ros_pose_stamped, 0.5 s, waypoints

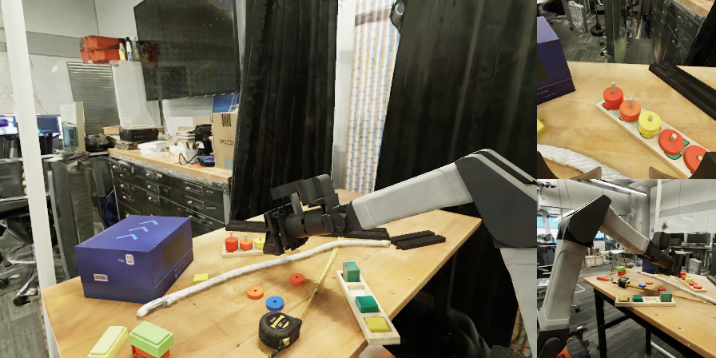R 559 14 55, 92 6 -38, 7 -100 1, 51. Camera 67 476 393, 72 -66 -23, -68 -73 -2
pose: {position: {x: 0.5591, y: 0.0140, z: 0.0553}, orientation: {x: -0.831, y: -0.030, z: -0.555, w: 0.015}}
gripper: {position: 0.0509}

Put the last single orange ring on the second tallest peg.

pose: {position: {x: 0.4526, y: 0.0182, z: 0.0481}, orientation: {x: -0.833, y: -0.017, z: -0.553, w: 0.013}}
gripper: {position: 0.0503}
